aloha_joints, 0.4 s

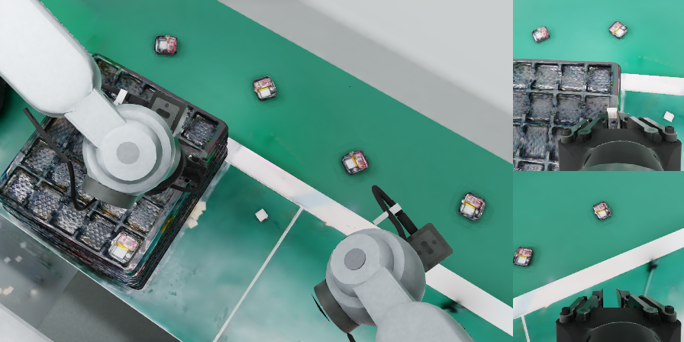R joints 21 21 -90 117 134 2 57, 407 -316 110, 34 -13 -93, -37 -93 0, 22. L joints 153 71 -87 -113 -152 -22 -71, 367 32 142, 34 9 -93, 14 -99 -5, 15. Camera 165 -222 973, 28 18 -94, 55 -84 0
[2.662, 1.245, -1.521, -1.975, -2.653, -0.381, -1.232, 0.16, 0.368, 0.369, -1.569, 2.036, 2.339, 0.042, 0.997, 0.25]

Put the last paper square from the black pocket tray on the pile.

[2.723, 1.377, -1.503, -1.869, -2.557, -0.207, -1.138, 0.15, 0.368, 0.369, -1.569, 2.036, 2.339, 0.042, 0.997, 0.26]
